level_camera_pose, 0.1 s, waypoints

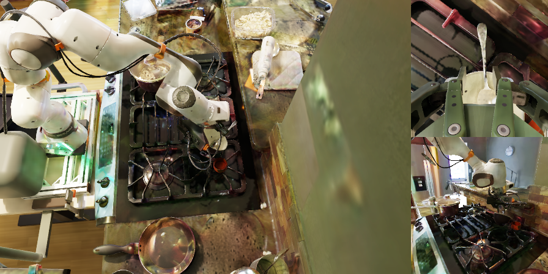R 48 997 540, 35 91 20, 65 -9 -76, 38. Camera 1110, -1 89 45, 100 1 0
R512749385535591520565491424038

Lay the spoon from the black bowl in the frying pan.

R516751386536591520565491425038
